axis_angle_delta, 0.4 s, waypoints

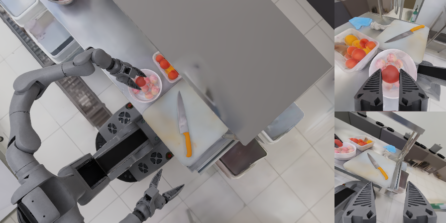R 372 -263 240, 76 2 -65, 32 -88 34, 119. L 553 218 96, 29 -50 -82, -87 -50 0, 64. Camera 494 -45 1508, 5 4 -100, 78 -62 2

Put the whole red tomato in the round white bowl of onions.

left position: -0.1 -0.1 -1.3; rotation: 0.60 0.78 0.19 0.2; gripper: 6.2
